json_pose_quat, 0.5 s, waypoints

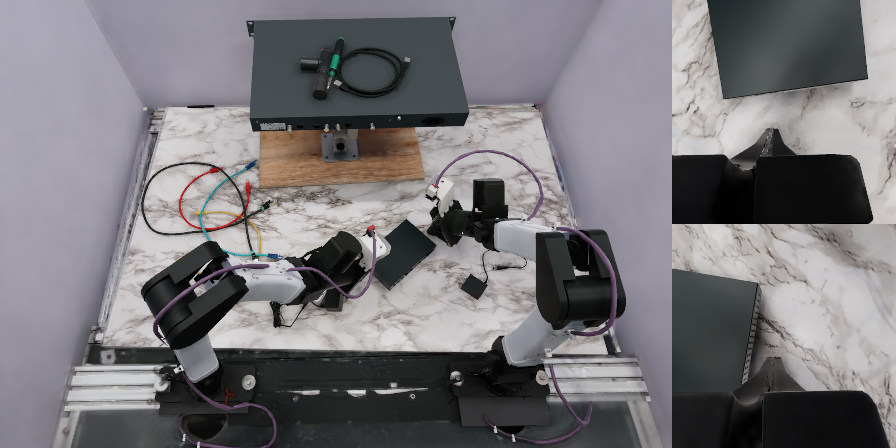R 348 -204 32, 49 59 -64, 78 -63 1, 0. L 231 -19 19, 41 -60 -69, -82 -57 0, 0. Camera -156 40 965, 49 -1 -87, -2 -100 0
{"right": {"position": [0.348, -0.204, 0.032], "rotation": [0.179, -0.815, -0.393, -0.386], "gripper": 0.000}, "left": {"position": [0.231, -0.019, 0.019], "rotation": [0.184, 0.814, -0.426, 0.348], "gripper": 0.000}}

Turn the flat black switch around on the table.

{"right": {"position": [0.345, -0.206, 0.028], "rotation": [0.181, -0.818, -0.393, -0.380]}, "left": {"position": [0.234, -0.025, 0.030], "rotation": [0.189, 0.808, -0.417, 0.370]}}
